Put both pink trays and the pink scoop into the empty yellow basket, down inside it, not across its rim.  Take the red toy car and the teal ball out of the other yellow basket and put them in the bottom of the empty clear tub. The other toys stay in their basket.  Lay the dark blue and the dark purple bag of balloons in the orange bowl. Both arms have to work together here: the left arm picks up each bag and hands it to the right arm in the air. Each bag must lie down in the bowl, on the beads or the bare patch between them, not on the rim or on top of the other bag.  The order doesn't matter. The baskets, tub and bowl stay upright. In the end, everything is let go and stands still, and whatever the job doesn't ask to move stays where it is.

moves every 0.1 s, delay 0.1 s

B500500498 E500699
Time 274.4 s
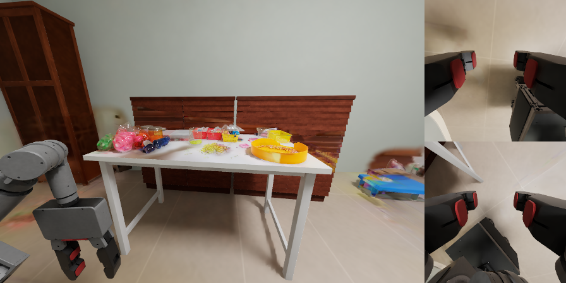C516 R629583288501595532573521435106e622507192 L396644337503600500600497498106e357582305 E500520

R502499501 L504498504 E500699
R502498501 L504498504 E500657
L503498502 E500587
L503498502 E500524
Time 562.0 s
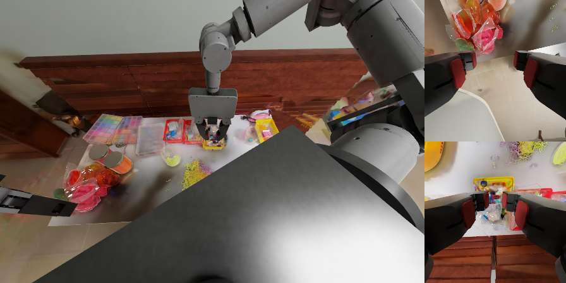C558 R501650351500600500400500505031e560506348 L374616263499600499597500477106e348550221 E468558

R500500500500500500517
hold
hold
R500499500500500500521
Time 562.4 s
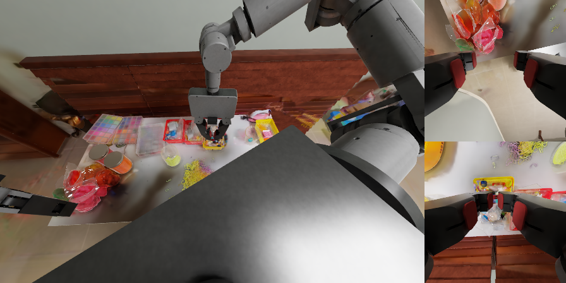C558 R502650351500600500400500505036e560506348 L374616263499600499597500477106e348550221 E468558

hold
R500500500500500500510
R500500500500500500505
hold
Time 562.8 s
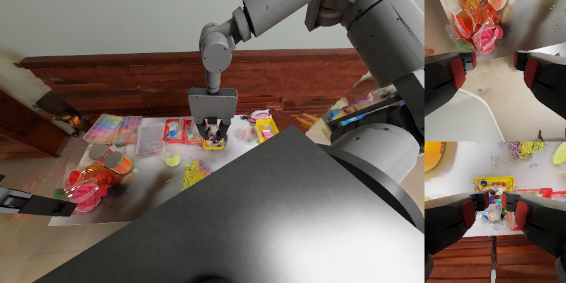C558 R502650351500600500400500505031e560506348 L374616263499600499597500477106e348550221 E468558

R500500500500500500516
hold
hold
R500500500500500500518
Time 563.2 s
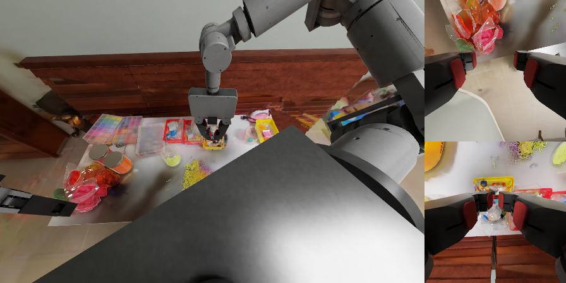C558 R502650351500600500400500505037e560506348 L374616263499600499597500477106e348550221 E468558

hold
R500500500500500500511
R500500500500500500505
hold
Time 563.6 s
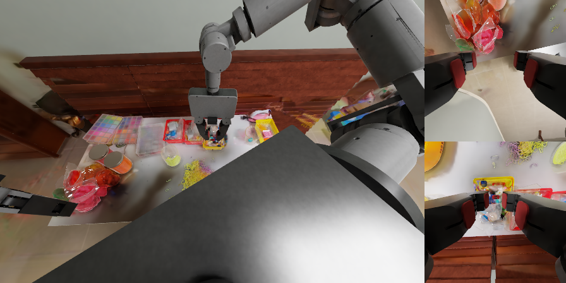C558 R502650351500600500400500505046e560506348 L374616263499600499597500477106e348550221 E468558

R500500500500500500517
hold
R500500500500500500506
R500499500500500500520
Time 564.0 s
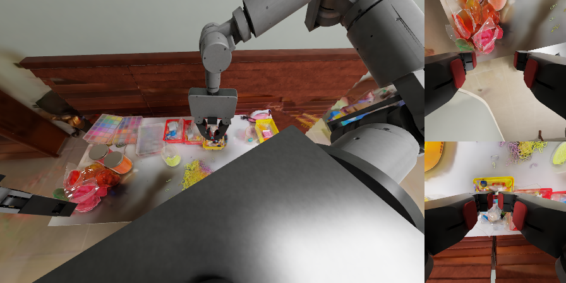C558 R501650351500600500400500505036e560506348 L374616263499600499597500477106e348550221 E468558

hold
R500500500500500500515
hold
hold
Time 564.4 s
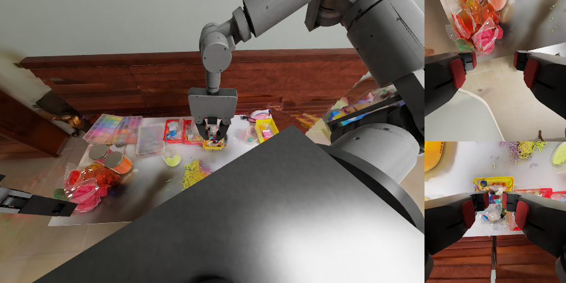C558 R501650351500600500400500505030e560506348 L374616263499600499597500477106e348550221 E468558

R500500500500500500522
hold
R500499500500500500508
R500500500500500500508
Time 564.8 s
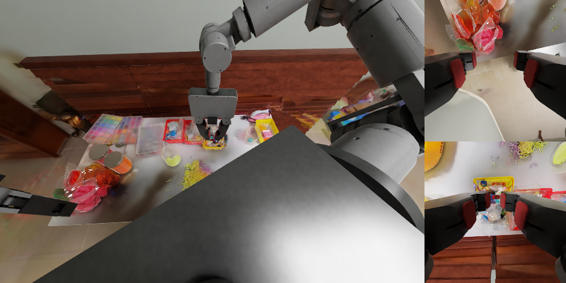C558 R501650351500600500400500505043e560506348 L374616263499600499597500477106e348550221 E468558

hold
R500499500500500500518
hold
hold
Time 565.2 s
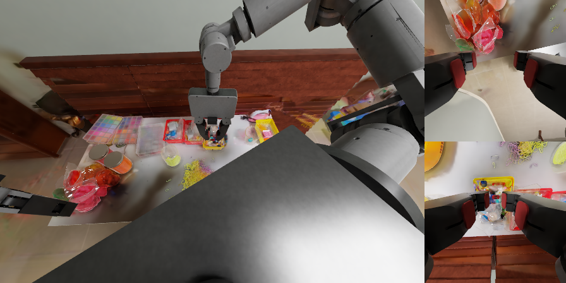C558 R501650351500600500400500505031e560506348 L374616263499600499597500477106e348550221 E468558

R500500500500500500527
hold
R500500500500500500511
hold
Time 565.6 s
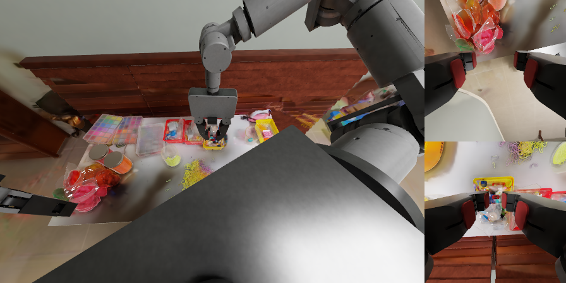C558 R501650351500600500400500505046e560506348 L374616263499600499597500477106e348550221 E468558

hold
R500500500500500500517
R500500500500500500495
R500500500500500500505
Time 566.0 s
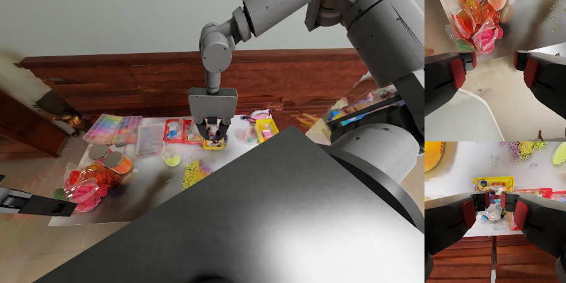C558 R501650351500600500400500505031e560506348 L374616263499600499597500477106e348550221 E468558

R500500500500500500525
hold
R500499500500500500512
hold
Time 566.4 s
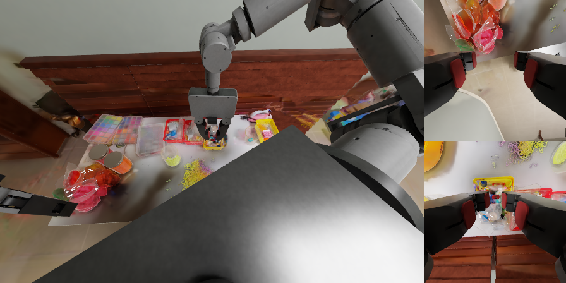C558 R502650351500600500400500505045e560506348 L374616263499600499597500477106e348550221 E468558

hold
R500500500500500500520
hold
hold
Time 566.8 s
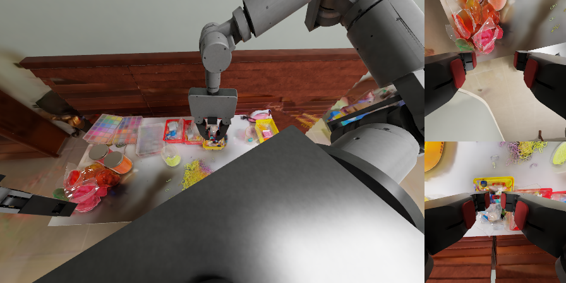C558 R502650351500600500400500505032e560506348 L374616263499600499597500477106e348550221 E468558

R500500500500500500522
hold
R500500500500500500512
R500500500500500500505
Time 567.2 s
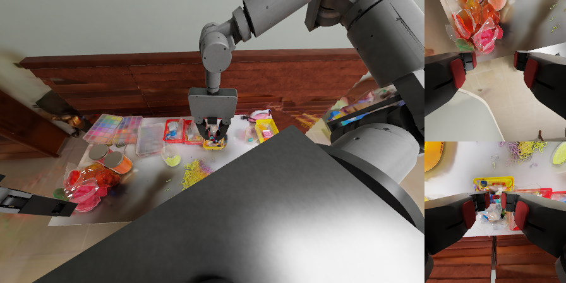C558 R501650351500600500400500505044e560506348 L374616263499600499597500477106e348550221 E468558

hold
R500500500500500500519
hold
R501500500500500500506
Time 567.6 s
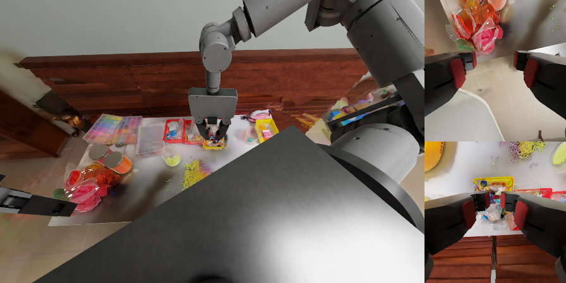C558 R501650351500600500400500505033e560506348 L374616263499600499597500477106e348550221 E468558

R500500500500500500518
hold
R500499500500500500512
hold
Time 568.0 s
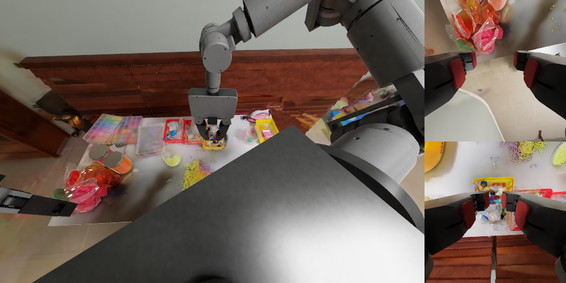C558 R502650350500600500400500505045e560506348 L374616263499600499597500477106e348550221 E468558

hold
R500500500500500500516
hold
R501505497
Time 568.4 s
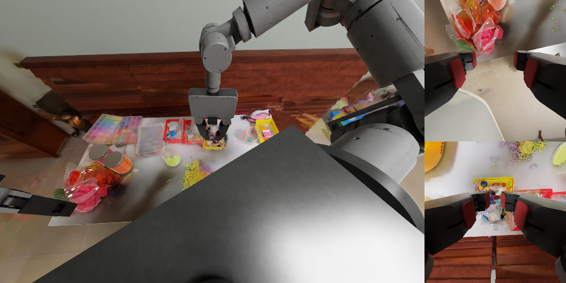C558 R502650350500600500400500505033e560506348 L374616263499600499597500477106e348550221 E468558

R503510495500498500519
R503514497500498500495
R502516500500500500511
R501513500500500500510
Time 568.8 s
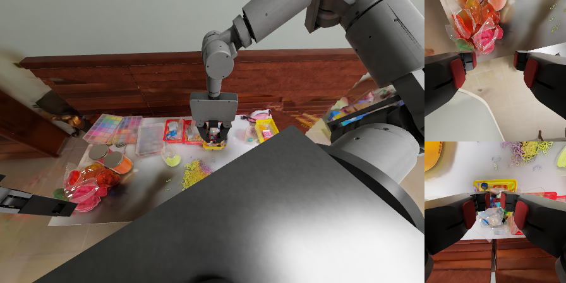C558 R503655349500600500400500504042e560507348 L374616263499600499597500477106e348550221 E468558

R500510499
R500505500500500500520
hold
R500500500500500500508
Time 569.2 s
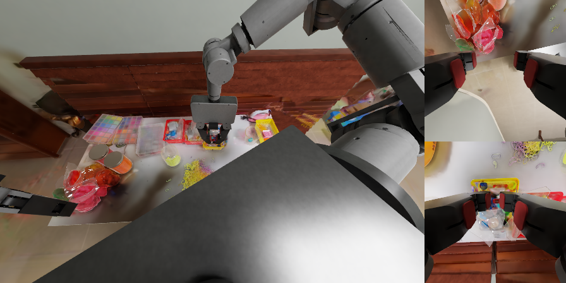C558 R502658349499600500400499505035e559508349 L374616263499600499597500477106e348550221 E468558

hold
hold
hold
hold
hold
hold
hold
hold
hold
hold
R500500499
R500499499
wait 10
R500499500
R500498500
hold
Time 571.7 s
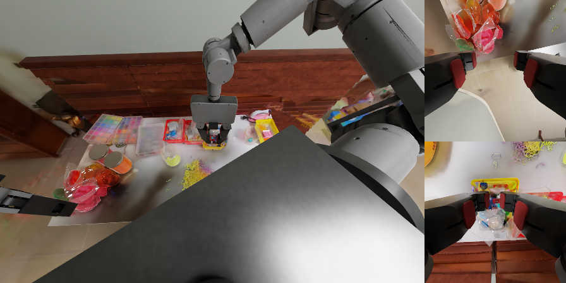C558 R503658349500600500400500504039e559508349 L374616263499600499597500477106e348550221 E468558

hold
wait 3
R500500500500500500495
R500500500500500500495
R500501500500500500493
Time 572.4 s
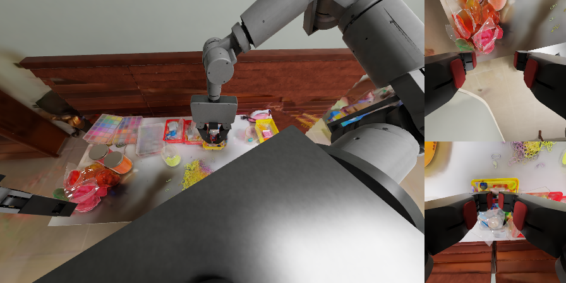C558 R503657349500600500400500504021e559508349 L374616263499600499597500477106e348550221 E468558

R500501500500500500495
R501500500500500500493
R500500500500500500496
R500500500500500500495
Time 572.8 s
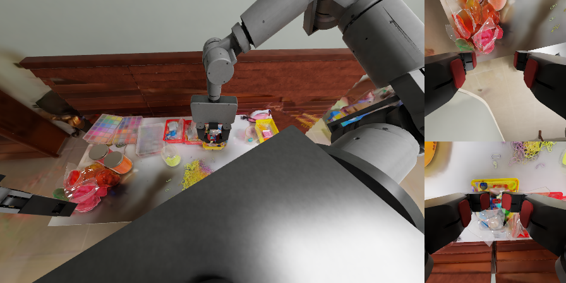C558 R502658349500600500400500504009e559508349 L374616263499600499597500477106e348550221 E468558

hold
hold
R500501500
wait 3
R500501500
R500502500
hold
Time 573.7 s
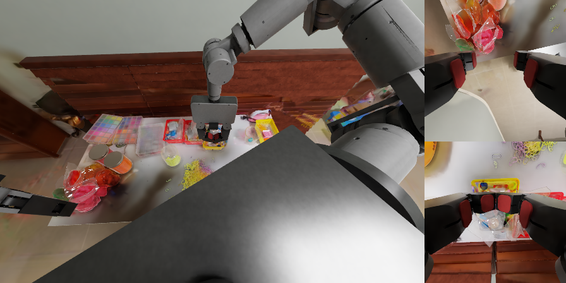C558 R503658349500600500400500504001e559508349 L374616263499600499597500477106e348550221 E468558

hold
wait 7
R500490500
R500481500
R501480500500500500510
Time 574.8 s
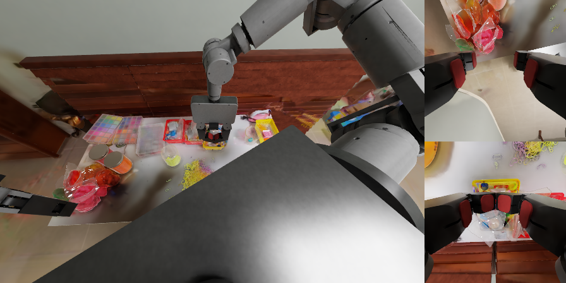C558 R503657349500600500400500504001e559508349 L374616263499600499597500477106e348550221 E468558

R501482500500500500510
R503485500500500500529
R504486500500500500529
R505488502501500500524
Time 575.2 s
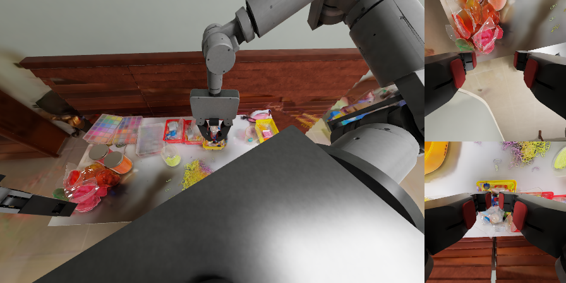C558 R504650349500600500400500504021e562504347 L374616263499600499597500477106e348550221 E468558

R505490502501499500537
R507491507509497498522
R510491511517494496533e480470461
R512491514521492494525e471468448
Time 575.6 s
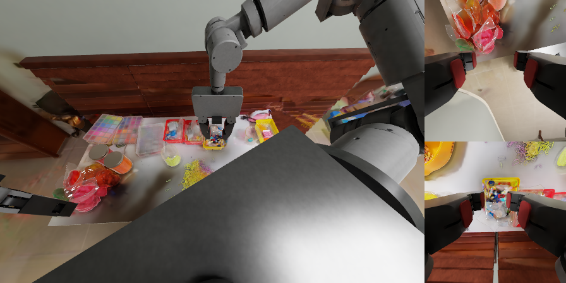C558 R507646351502600508400502502069e562499342 L374616263499600499597500477106e348550221 E468558

R513491518522492494530
R511496516521492495520
R510501513520493495515
R506509508515495498506
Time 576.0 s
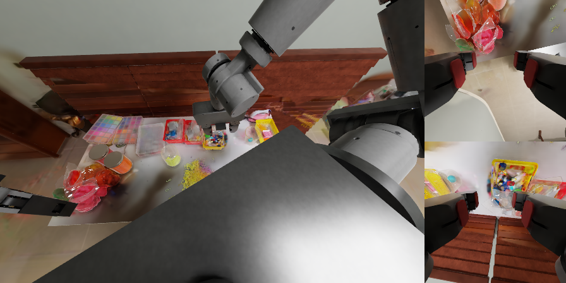C558 R512644357507592539401511494105e548490320 L374616263499600499597500477106e348550221 E468558

R503515503511496500500
R501510501506497500500
R500502500
hold
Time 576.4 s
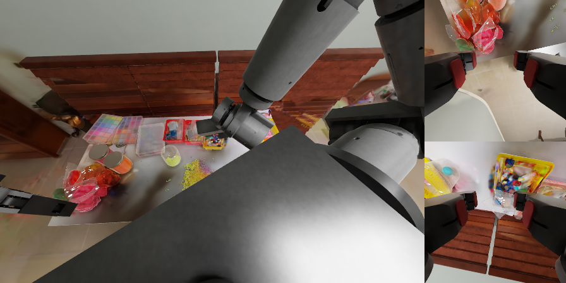C558 R514648358506586551401513490106e537492304 L374616263499600499597500477106e348550221 E468558

hold
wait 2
R499504500
R497507500500501501500
R497508500e497507515
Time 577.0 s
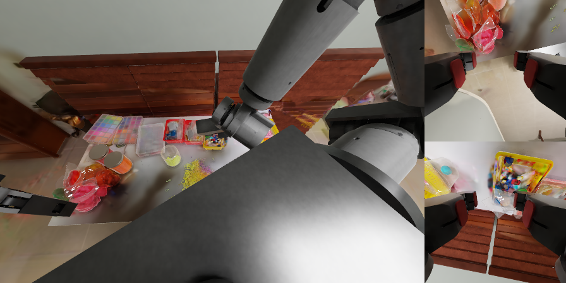C558 R513648359506586551401512490106e537492305 L374616263499600499597500477106e348550221 E468558

R499508499e498508520
R500504499
hold
hold
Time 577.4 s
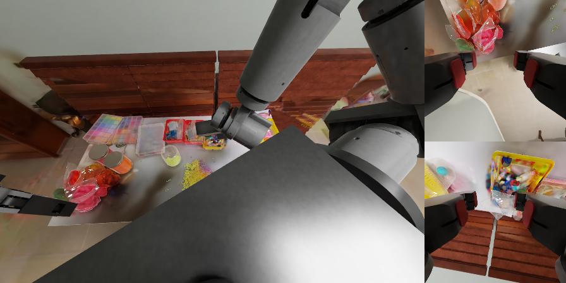C558 R512650359505585552401512491106e536494308 L374616263499600499597500477106e348550221 E468558

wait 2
R500501500
hold
R500502500e502505516
R500502500e502506521
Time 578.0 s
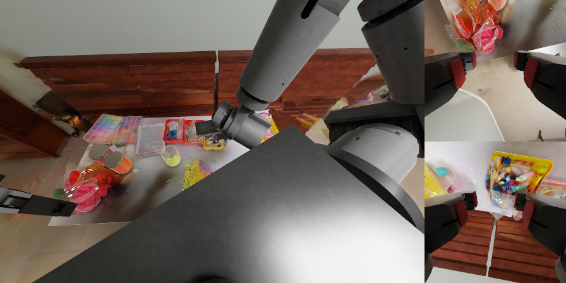C558 R512651359505585552401512491106e536495309 L374616263499600499597500477106e348550221 E468558

R500502500
R500502500
R499502500
R500502500e501506515
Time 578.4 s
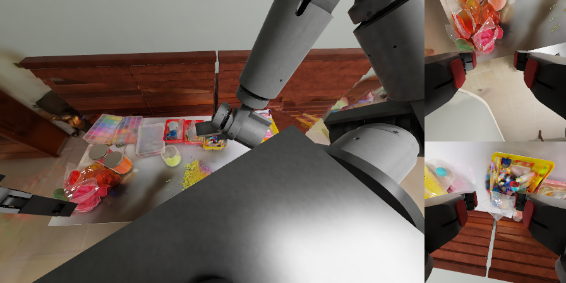C558 R512651359505586551401512491106e536496314 L374616263499600499597500477106e348550221 E468558

R500502500e502507518
R499502500
R500503499
R500503499
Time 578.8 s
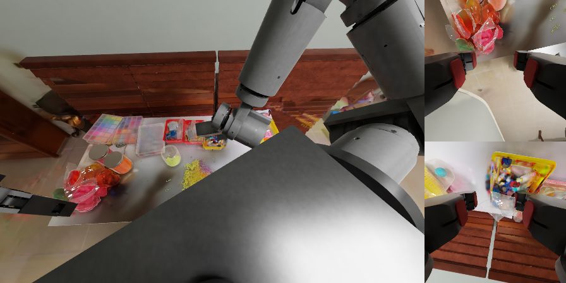C558 R512652359505586551401512491106e537498319 L374616263499600499597500477106e348550221 E468558

R500502500e501506511
R500502500e502507514
R500502500
R500502500
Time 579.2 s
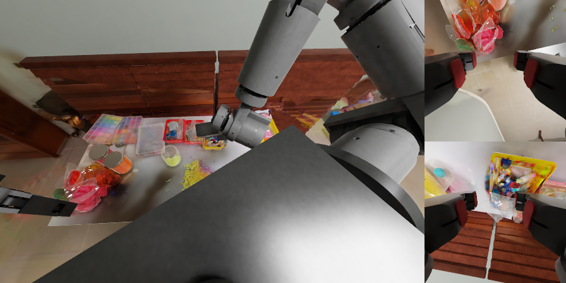C558 R512653359505585552401512491106e536500321 L374616263499600499597500477106e348550221 E468558

hold
R500500500
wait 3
R500500499
R500499498
R501498498
R501498498
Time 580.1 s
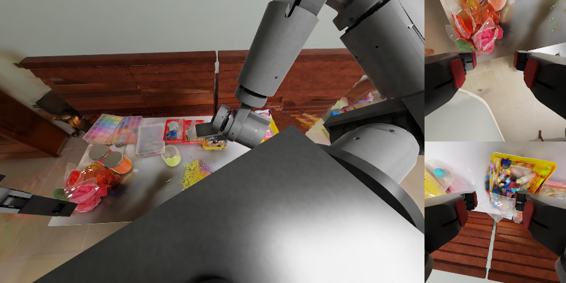C558 R512653359505585552401512491106e536501322 L374616263499600499597500477106e348550221 E468558

Re502504509
R500500499e502505510
R501500498
R501500497
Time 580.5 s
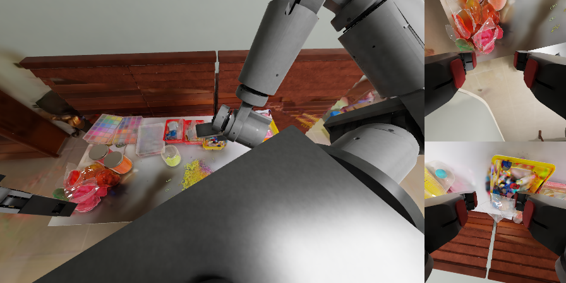C558 R513653358505586552401512491106e537501324 L374616263499600499597500477106e348550221 E468558

R500500497
R500500497
Re501504506
R500500499e501504508
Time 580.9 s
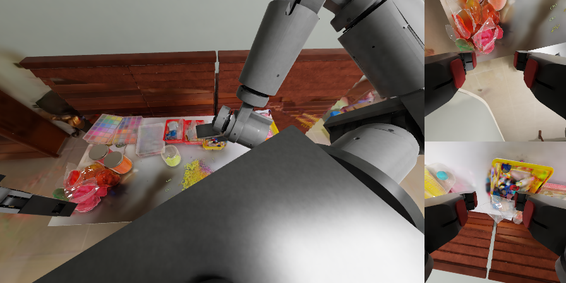C558 R513653357505586551401512491106e537501324 L374616263499600499597500477106e348550221 E468558

R500500497
R500499497
R500500497
R500500498
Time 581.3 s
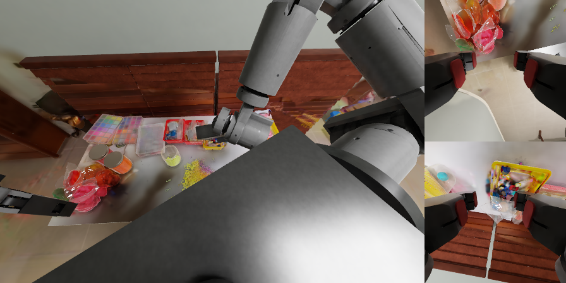C558 R513653356505586551401512491106e537502325 L374616263499600499597500477106e348550221 E468558

hold
R500499498e500504506
R500500498e500504506
R500500497
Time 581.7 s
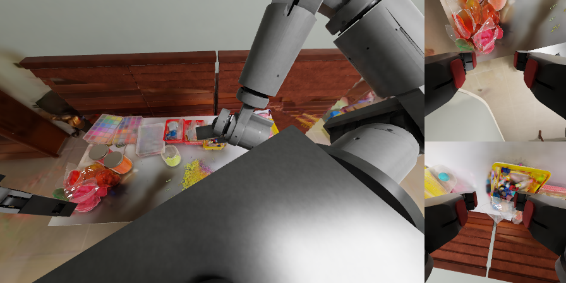C558 R513653355505585552401512491106e536503326 L374616263499600499597500477106e348550221 E468558

R500500497
R500500497
hold
hold
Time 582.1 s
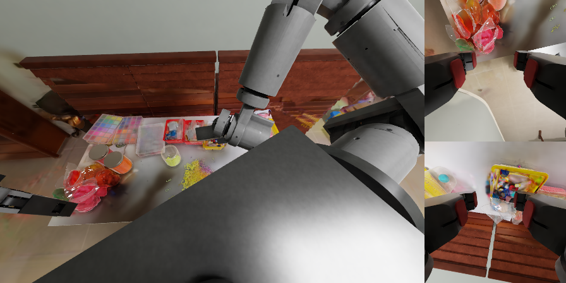C558 R512653355505586552401512491106e536503326 L374616263499600499597500477106e348550221 E468558

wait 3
R500500501499499500500
R500500502498498500500
R500499503498497499500
R499499502498497499500
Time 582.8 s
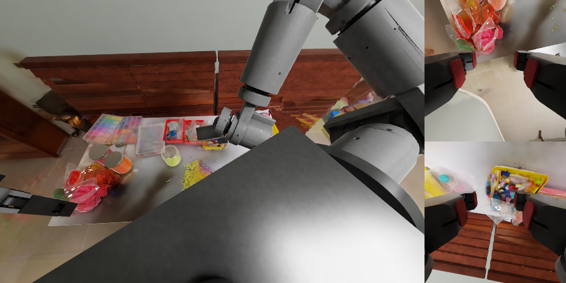C558 R513653355505586550401512489106e538503327 L374616263499600499597500477106e348550221 E468558

R500500502498498499500
R500500502497498499500
R499500502497497500500
R499500503498497500500
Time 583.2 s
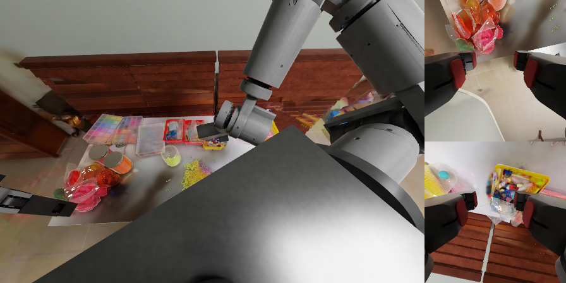C558 R513653355504588547402513484106e541503330 L374616263499600499597500477106e348550221 E468558

R500500503498497500500
R500499503498497499500
R499499502497497499500
R500500502497498500500
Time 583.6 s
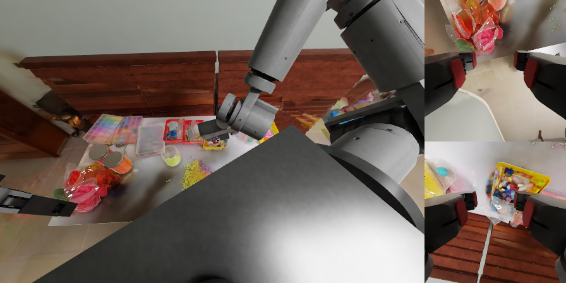C558 R513653356503589545403514479106e544502333 L374616263499600499597500477106e348550221 E468558

R500500503498498500500
R500500503498497499500e507495501
R499500503497496499500e508494500
R499500503497497499500
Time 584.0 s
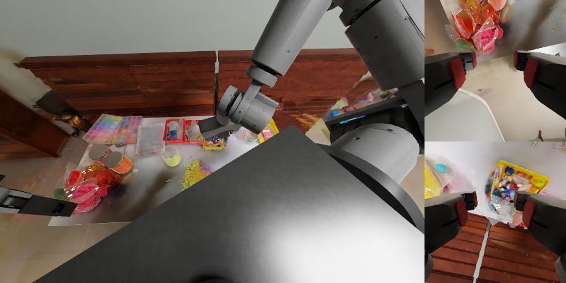C558 R512653357502591542404514475106e548501335 L374616263499600499597500477106e348550221 E468558

R500499503497497500500
hold
R499500502498498499500
R499500502498497499500
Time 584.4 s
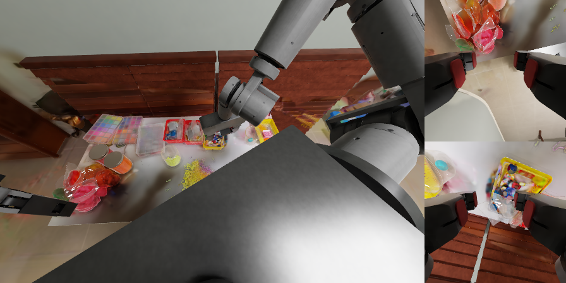C558 R513653358502592539405514472106e552500337 L374616263499600499597500477106e348550221 E468558

R499500502497496499500
R499500503497496499500
R500501502497497499500e505497500
R499501501496496499500e507497501
